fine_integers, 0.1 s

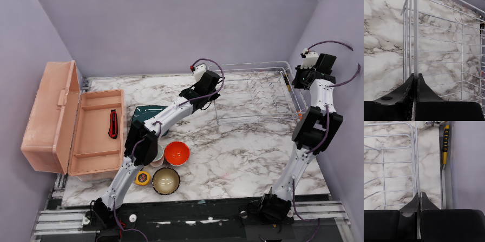R 558 -529 150, 80 0 -60, 1 -100 1, 2. L 502 -135 158, 80 -31 -51, 0 -86 51, 6. Camera -154 17 924, 55 -1 -84, -3 -100 -1
55768,-52914,14983,28114,110,13970,213,50248,-13509,15772,23635,3196,11872,599

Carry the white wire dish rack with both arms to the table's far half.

56295,-52862,12794,28760,368,13232,0,51030,-13732,13555,24049,3250,11451,0
